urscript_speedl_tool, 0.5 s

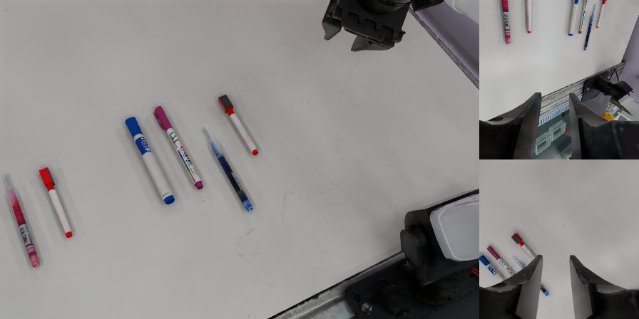R 132 541 506, -9 83 55, 94 26 -24, 31. L -275 510 243, 40 72 57, 60 -68 43, 32. Camera 703, 0 86 52, 100 0 0

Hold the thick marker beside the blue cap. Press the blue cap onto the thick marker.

halt
